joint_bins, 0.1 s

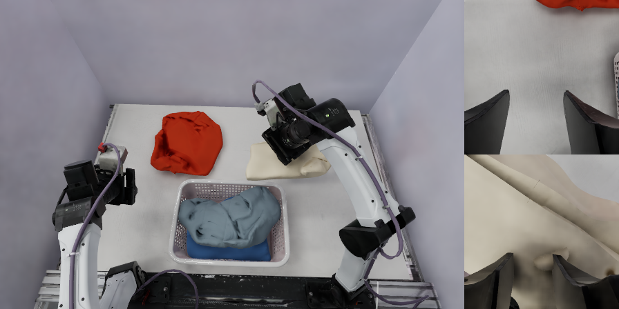R joints 32 108 131 -89 3 -10, 319 -120 288, 37 18 -91, 64 -76 11, 37. L joints 18 52 51 -45 17 17, 248 343 193, 73 -7 -68, -10 -99 0, 57. Camera -89 23 926, 54 1 -84, 3 -100 1

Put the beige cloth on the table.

113 131 126 132 124 117 0 128 128 128 128 128 128 166
